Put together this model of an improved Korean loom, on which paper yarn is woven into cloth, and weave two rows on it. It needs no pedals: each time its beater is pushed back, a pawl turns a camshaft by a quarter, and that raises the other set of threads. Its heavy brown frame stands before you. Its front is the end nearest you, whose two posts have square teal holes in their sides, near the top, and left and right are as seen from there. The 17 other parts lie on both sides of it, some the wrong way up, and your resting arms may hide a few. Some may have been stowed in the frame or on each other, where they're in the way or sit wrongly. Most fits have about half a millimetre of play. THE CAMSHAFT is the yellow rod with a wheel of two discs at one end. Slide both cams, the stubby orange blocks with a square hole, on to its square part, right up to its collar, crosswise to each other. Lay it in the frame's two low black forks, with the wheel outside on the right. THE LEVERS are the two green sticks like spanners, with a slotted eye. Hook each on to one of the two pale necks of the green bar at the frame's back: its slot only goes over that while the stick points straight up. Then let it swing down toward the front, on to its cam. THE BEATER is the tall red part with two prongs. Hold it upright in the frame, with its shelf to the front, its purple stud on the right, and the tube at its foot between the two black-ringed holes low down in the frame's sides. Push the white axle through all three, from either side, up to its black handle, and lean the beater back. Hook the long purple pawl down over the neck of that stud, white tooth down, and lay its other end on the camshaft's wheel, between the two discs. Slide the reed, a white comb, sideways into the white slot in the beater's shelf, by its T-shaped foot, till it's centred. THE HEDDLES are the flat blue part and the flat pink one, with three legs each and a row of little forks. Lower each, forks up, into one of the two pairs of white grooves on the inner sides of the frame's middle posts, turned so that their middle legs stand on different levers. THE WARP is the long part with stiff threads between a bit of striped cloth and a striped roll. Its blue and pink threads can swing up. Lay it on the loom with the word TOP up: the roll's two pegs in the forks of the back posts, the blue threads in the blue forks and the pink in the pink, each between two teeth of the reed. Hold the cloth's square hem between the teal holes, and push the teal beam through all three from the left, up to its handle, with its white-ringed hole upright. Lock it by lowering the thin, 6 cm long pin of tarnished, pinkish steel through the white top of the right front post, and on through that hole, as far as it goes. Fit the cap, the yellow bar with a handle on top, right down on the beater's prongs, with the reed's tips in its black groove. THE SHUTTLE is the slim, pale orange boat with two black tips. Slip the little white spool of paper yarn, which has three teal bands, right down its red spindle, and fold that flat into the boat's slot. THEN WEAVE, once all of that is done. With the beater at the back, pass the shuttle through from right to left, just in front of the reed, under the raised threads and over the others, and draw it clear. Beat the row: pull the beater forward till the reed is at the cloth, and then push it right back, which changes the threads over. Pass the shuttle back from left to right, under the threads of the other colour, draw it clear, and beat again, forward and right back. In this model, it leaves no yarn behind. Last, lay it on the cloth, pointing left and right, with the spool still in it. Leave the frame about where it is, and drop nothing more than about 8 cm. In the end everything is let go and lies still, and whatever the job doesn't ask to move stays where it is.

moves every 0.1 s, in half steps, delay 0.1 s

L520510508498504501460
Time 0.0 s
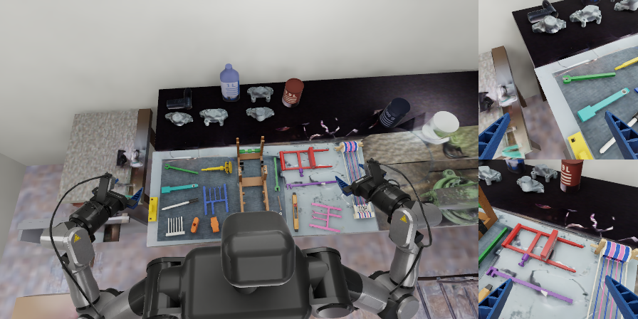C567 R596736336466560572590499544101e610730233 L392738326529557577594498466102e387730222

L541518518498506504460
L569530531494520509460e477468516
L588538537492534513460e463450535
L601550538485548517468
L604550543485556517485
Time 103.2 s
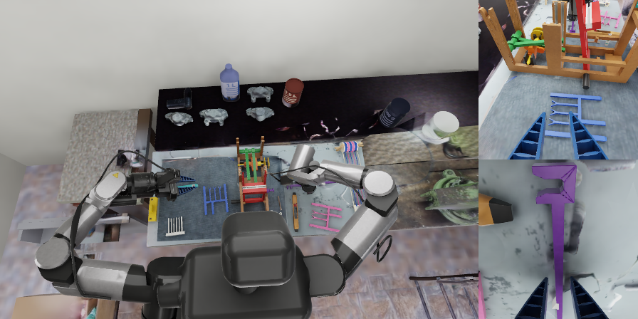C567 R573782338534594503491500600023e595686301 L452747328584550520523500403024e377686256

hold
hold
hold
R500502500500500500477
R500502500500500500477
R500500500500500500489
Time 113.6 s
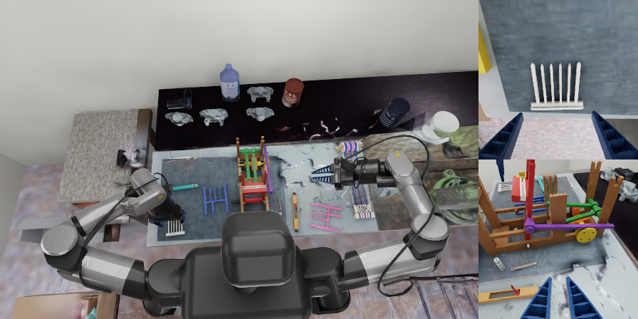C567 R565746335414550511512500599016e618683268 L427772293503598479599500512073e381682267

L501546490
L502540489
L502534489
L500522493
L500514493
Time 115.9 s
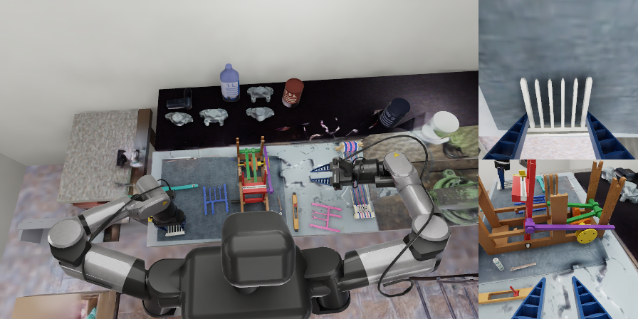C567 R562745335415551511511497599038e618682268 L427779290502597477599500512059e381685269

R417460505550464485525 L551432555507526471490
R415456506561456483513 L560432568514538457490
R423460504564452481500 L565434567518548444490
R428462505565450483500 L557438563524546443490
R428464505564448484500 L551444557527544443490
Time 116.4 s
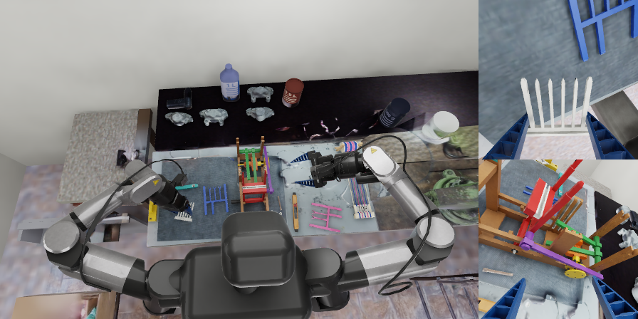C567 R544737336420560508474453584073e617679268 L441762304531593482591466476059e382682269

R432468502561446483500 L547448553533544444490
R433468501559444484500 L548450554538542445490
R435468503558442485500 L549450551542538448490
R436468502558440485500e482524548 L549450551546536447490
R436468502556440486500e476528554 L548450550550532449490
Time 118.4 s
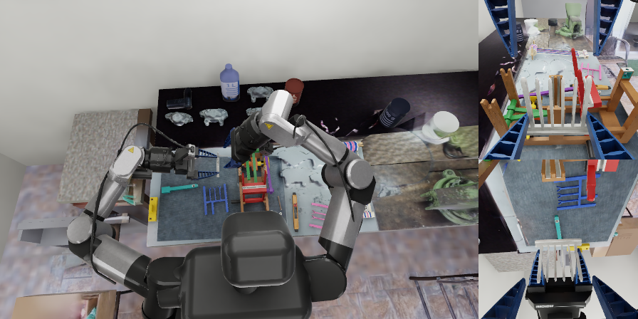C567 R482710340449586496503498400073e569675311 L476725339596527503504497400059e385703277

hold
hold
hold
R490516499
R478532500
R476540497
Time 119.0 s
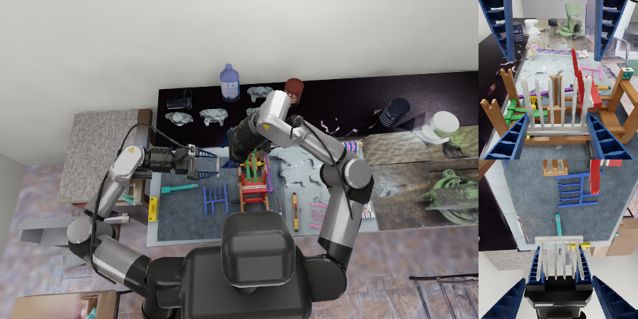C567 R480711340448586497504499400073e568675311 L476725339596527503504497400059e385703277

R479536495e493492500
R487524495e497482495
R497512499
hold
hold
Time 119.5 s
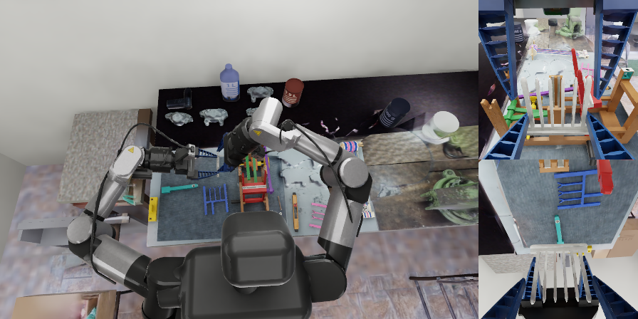C567 R476718340449586497504498400073e567675312 L476725339596527503504497400059e385703277

hold
hold
R499498498499500498460
R499500498499500498460
R500500500500500500460
R500500500500500500460
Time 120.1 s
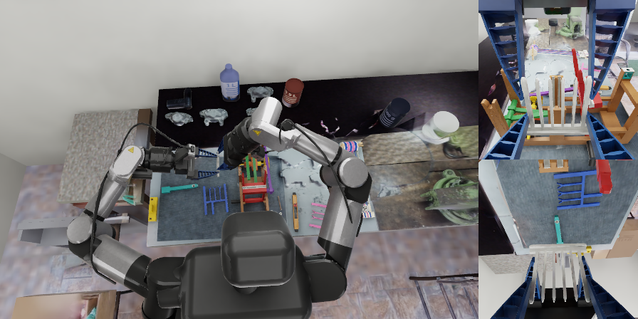C567 R476717339449586496504498400059e567675312 L476725339596527503504497400059e385703277

R500500500500500500460
R500500500500500500460
hold
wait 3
L500500500500500500514
L500500500500500500514
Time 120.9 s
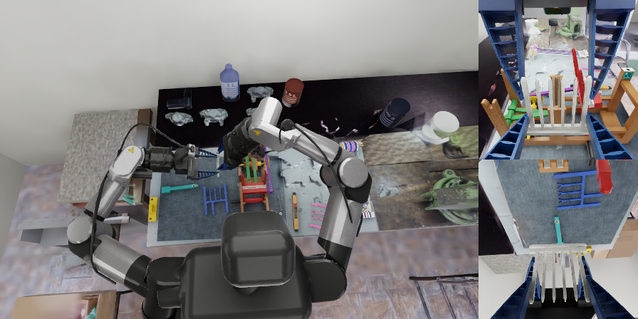C567 R476718339449586496504498400059e567675312 L476725339596527503504497400059e385703277

L500500500500500500513
hold
hold
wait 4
L486496500
L470492498
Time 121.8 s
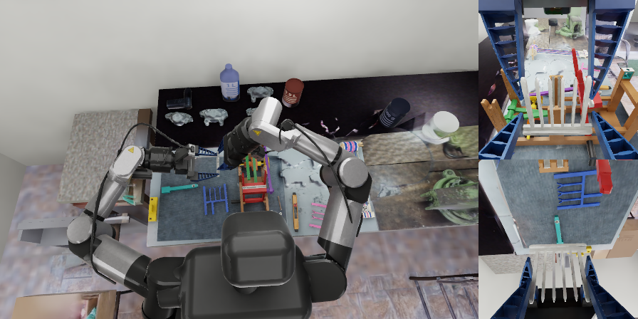C567 R476718339449586496504498400059e567675312 L476725339596527503504497400072e385702277

L446486502
Re501480494 L433484501
R504478499499504498490e499466488 L441518491500494507500
R511454502499508496490 L457552479500490514500
R532430493493524493490 L458578466498484523500
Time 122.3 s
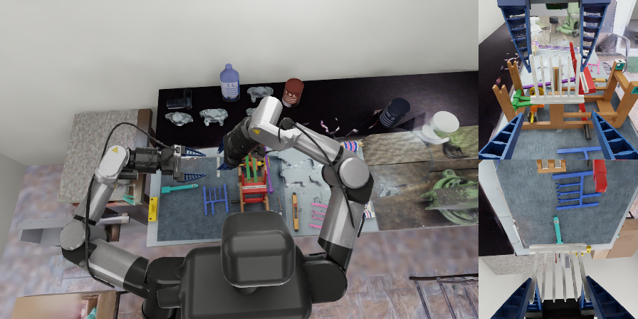C567 R477715339450587496502497400059e567671310 L464725337595530505506498400072e382699271

R553420489487540487490 L454586464497478528500
R578430486487556480490 L456578467498482526500
R590448483485566478490 L463568470497486521500e486474451
R596472479488570479490 L472554476497490514500e491488465
R598490477489572481490 L479538480499494506500
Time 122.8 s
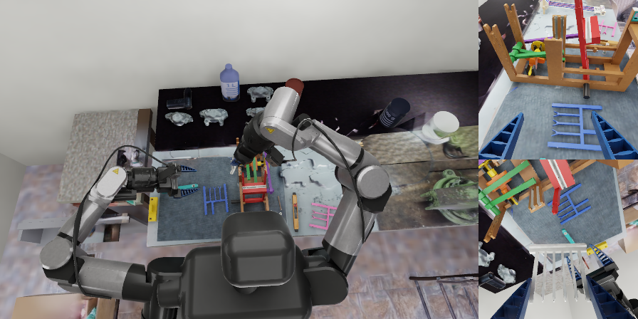C567 R494700336464593505455488412059e573658302 L454743330586548518520500402072e377691258

R601512475492574481490 L487520492
R601524478495576482490 L493508497
R596550479499572484490
R594566478500570486490
R578588479501556490490
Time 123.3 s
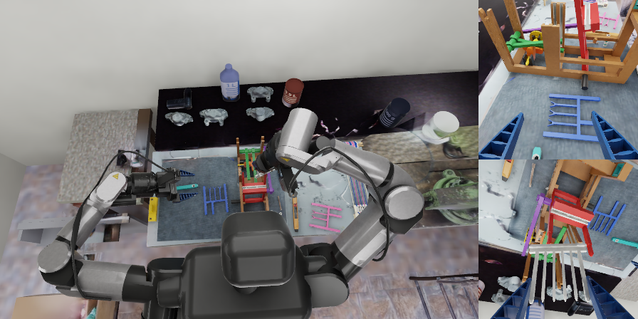C567 R519707330488598518407495462059e586653291 L452746328585550519522500402072e376691255

R563600482503544493490
R543600485499530496490e534546511
R527592487498518497490e523550520
R511574488496508501490
R505558489
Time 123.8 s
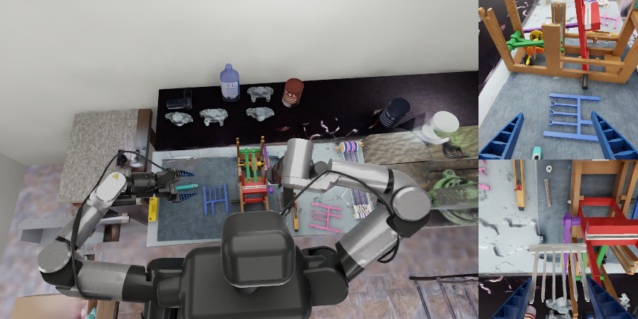C567 R531727328499597523400501493059e594660290 L452747328585550519522500402072e376691255

R504530495
R503514493
R502504496
R501504497
R501502497
R499504496
R501502497
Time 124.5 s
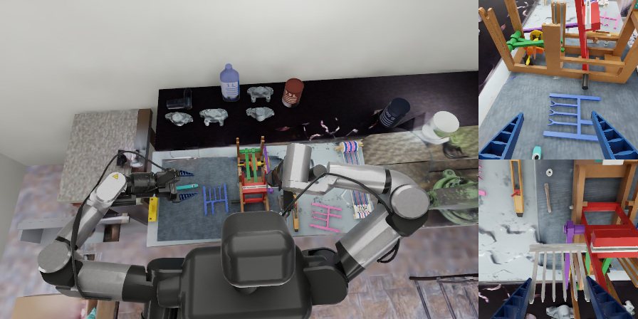C567 R531734327499598522400500493059e595662291 L452747328585550519522500402072e376691255

hold
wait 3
R496498501
R493498500502502499490
R493498500
R493500500
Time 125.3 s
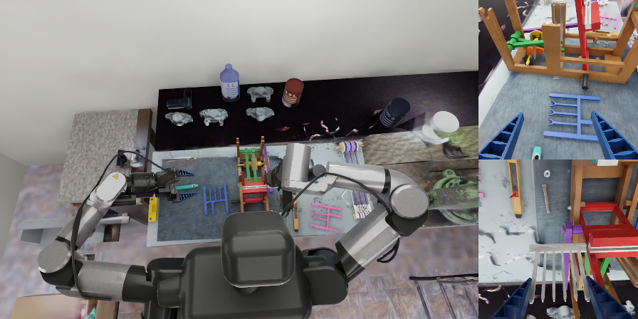C567 R531734327499598522400500494059e594662292 L452747328585550519522500402072e376691255

R493502500
R491500501
R491500501
R490500499
R490500499
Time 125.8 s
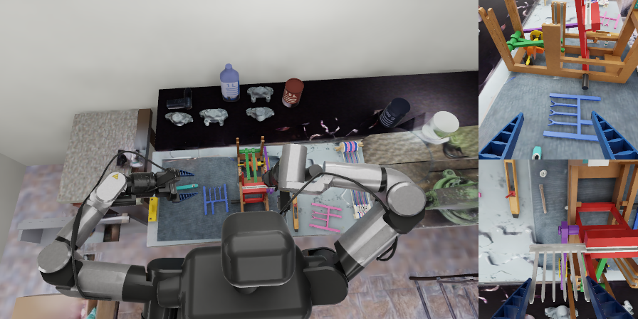C567 R529734327499598522400500494059e592661293 L452747328585550519522500402072e376691255

R493500500
hold
hold
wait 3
R486500500
R470500498
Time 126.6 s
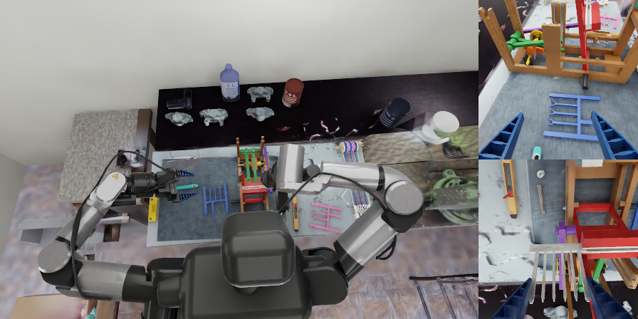C567 R527734327499598522400501494059e591661294 L452747328585550519522500402072e376691255

R463500498
R463498498
R463498498
R462500497
R462500497
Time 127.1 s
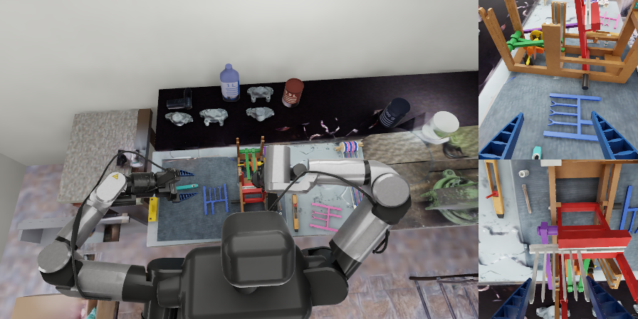C567 R519734327500598522400501494059e583660298 L452747328585550519522500402072e376691255

R462500497
R464498497e469506518
R466498496e471506517
R473500499
R483500500
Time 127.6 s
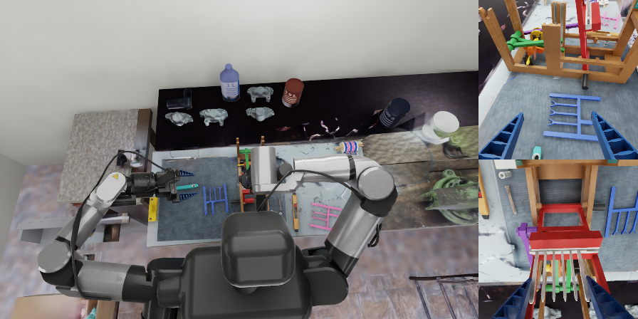C567 R511734326500598522400501494059e576660302 L452747328585550519522500402072e376691255

R493500500
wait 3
R497498499
R496498501
R496500501
hold
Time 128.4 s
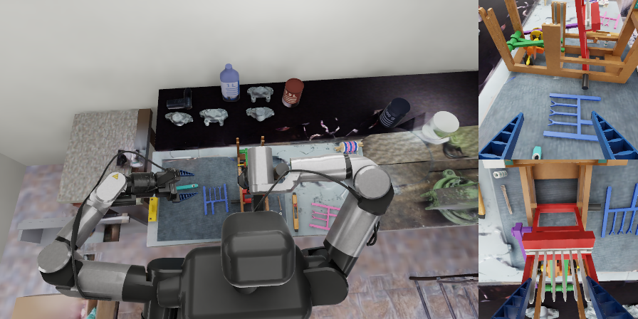C567 R508734326499598522400501494059e574660303 L452747328585550519522500402072e376691255

hold
hold
R500500500500500500514 L510512501509506511487
R500500500500500500508 L519524499517514522487
R500500500500500500506 L527528494529528536493
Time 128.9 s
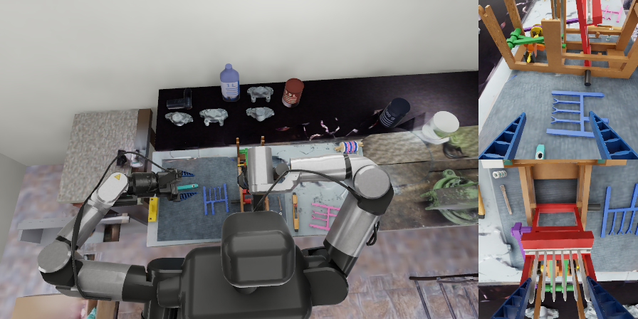C567 R508734326499598522400501494063e574659303 L453749328582554519520505402064e377691256

L528528495537538545500
R501490497 L528524495540548548500
R499480496 L528524495539554551500
R502464492 L528522495535558551500
R502456489 L527520497530562552500
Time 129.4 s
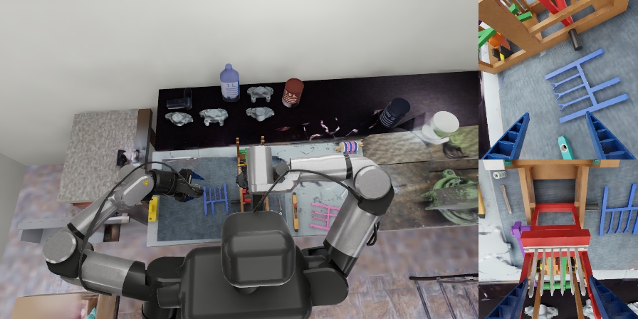C567 R508731325499598522400501494067e575659302 L457757327559580513473535410060e380691266

R523444499498516516500 L527522497523564549500
R543438507497532528500 L527522497521566549500e553524590
R565452514493550543500 L527524497515570548500
R575470512489560551500 L528524495510570547500
R587486514481564554500 L525524498503562541500
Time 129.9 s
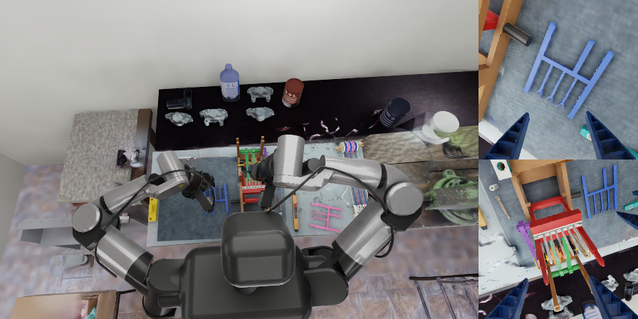C567 R516718326482596521405477521067e590659291 L462764326523597505415523452060e392696286

R585494512476560554500e608556403 L523522499500556536500e575482565
R587506514470560552500e586552399 L522524500498540526500e563474547
R585514512467558551500 L519522499498528518500
R589522515461556550500 L511514498499514510500
R591528513457554551500 L503504501501506504500
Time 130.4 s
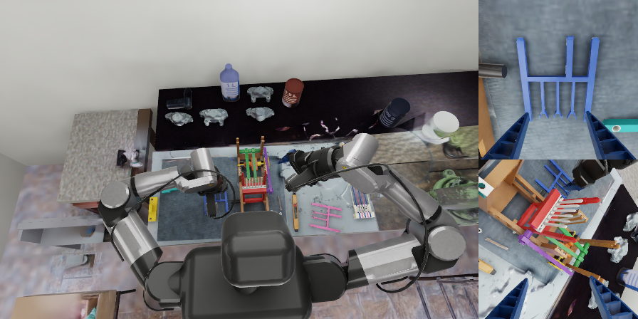C567 R536717330447583518448452570067e614669268 L468769326501600500401501487060e408694300

R589538515451550550500 Le503464501
R589548515447548547500 Le504456499
R587570514444542545500 L495496503
R584586511445538544500
R564596505455526533500
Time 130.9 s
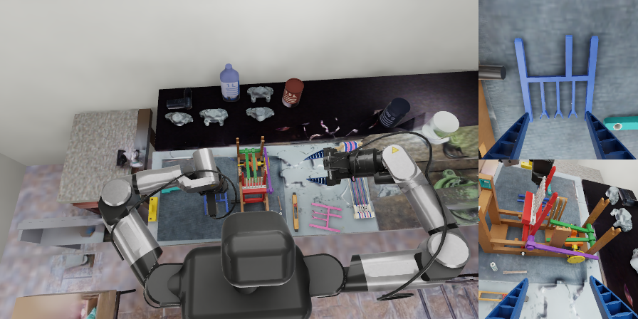C567 R557727334421559513500479598067e617674260 L468769326499600500401499489060e409689301

R547598502466516521500 Le506456498
R522576500481508511500 Le508450497
R512562497491504504500 L493496504
R503530498
R502514496
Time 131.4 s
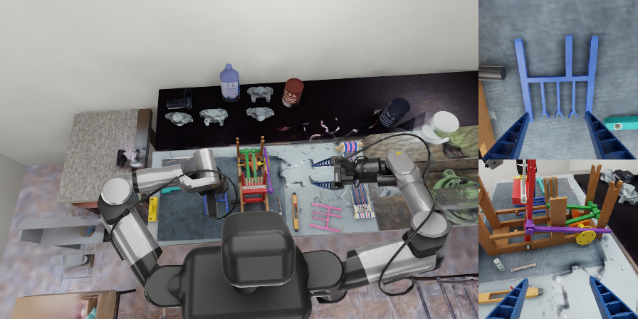C567 R565745335414550511512499599067e617680269 L468769326499600500401499489060e410685301

hold
hold
hold
hold
hold
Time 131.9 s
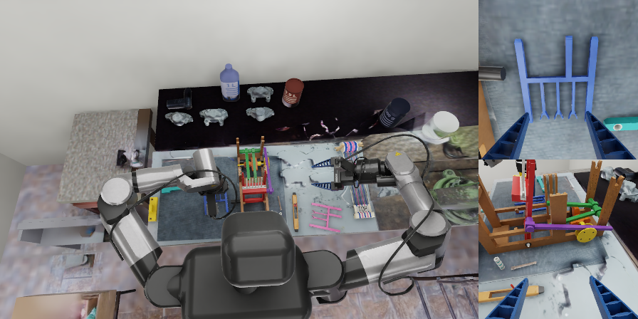C567 R565746335414550511512500599067e617680269 L468770326499600500401499489060e410684301

hold
hold
L499518503
L499534503
L497546499
L497548499e506510506
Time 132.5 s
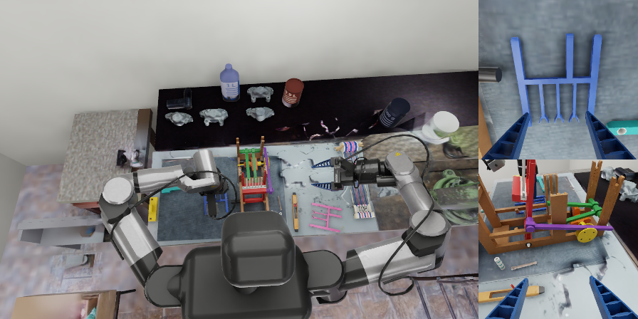C567 R565746335414550511512500599067e617680269 L468773327499600500401500489060e411686301

L497544499e508504504
L498534501
L501522502
L500514500
L500508500
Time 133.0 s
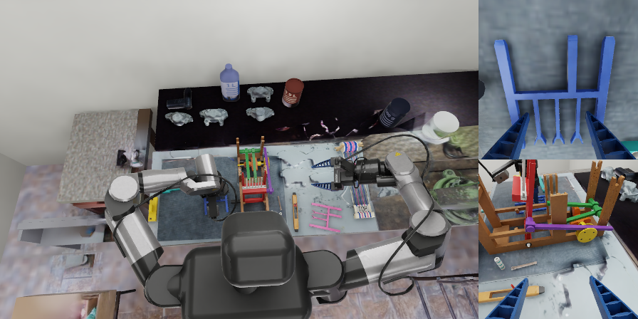C567 R565746335414550511512500599067e617680269 L467782327499600500401499489060e412688302

L502504499
hold
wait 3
L500502500502498499460
L500500500502498499460
L499500498500500500460
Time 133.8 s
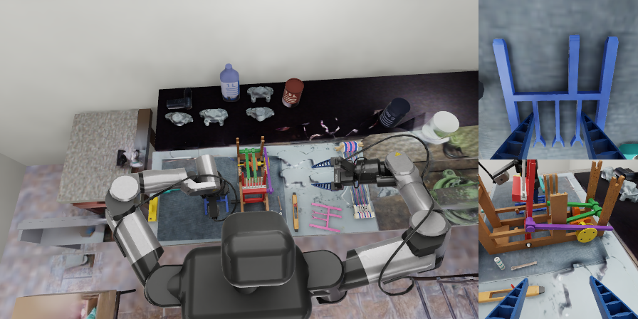C567 R565746335414550511512500599067e617680269 L468782327500600501401500489048e412688302

L497500499500500500460
L497500499500500500460
hold
hold
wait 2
R500500500500500500460 L501476502
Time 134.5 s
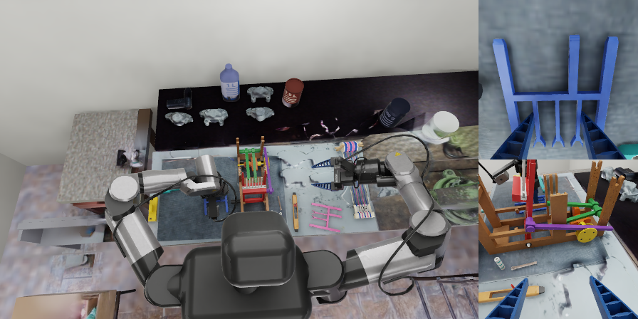C567 R565746335414550511512500599067e617680269 L467782327500600500401500489048e412688302

R500500500500500500460 L501452502
R500500500500500500467 L504414507502492499490
R500500500500500500486 L503394505502482496490
R496474501500500500495 L505380511503462491490
R494450502502498499500 L503378512502444489490
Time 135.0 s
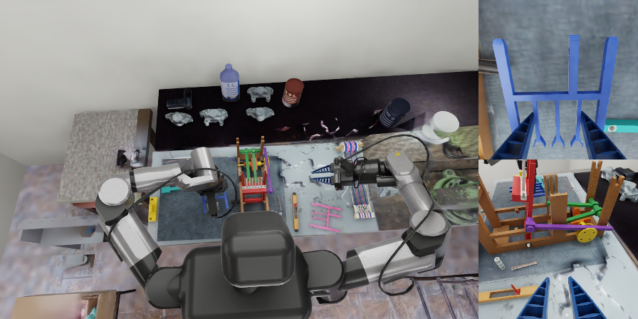C567 R565746335414550510512500599020e617680269 L467765326502600499403501477048e410680299

R476418504515490497500 L506392516498432487490e490440471
R460404505523486494500 L506408516497426485490e493446471
R433400509534476494500 L503428515496422486490
R416404508544470490500 L503438512493424486490
R399418508551464490500 L503450512490424485490
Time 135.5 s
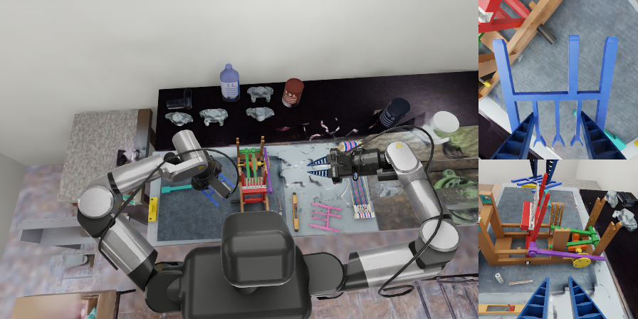C567 R557728335415552509502487599020e617675265 L468744328513599500433509427048e407668293

R390430509554460490500 L502454513488424486490
R380448508555456489500 L503460512486424486490
R376454509557452488500 L503464512484424484490
R375464507557450488500e470512573 L503470512482426483490
R372470507558450490500e461518582 L501472512480426485490
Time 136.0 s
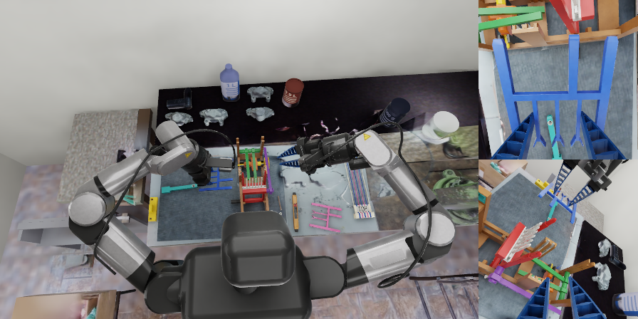C567 R526712338419558504462441571020e612673275 L469733330527596500506499400048e403665288

R374482506554450495500 L502474511477426484490
R374488506553450493500 L502476511476428485490
R386492507549454494500 L503480512473428485490
R398494506543458495500 L503480512472428483490
R427504506529472497500 L501484512470428484490e483512492
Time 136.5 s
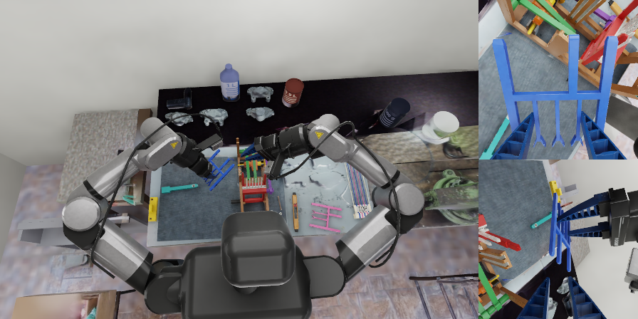C567 R499710339422563499438424520020e600676294 L470728332539592501561475425048e401664285

R446510502521480498500e464520536 L501486512468430485490e484514494
R475506502512490499500e482518519 L504488509464432483490
R490502499 L504488509463432484490
L499494510461434485490
L499496510460434484490
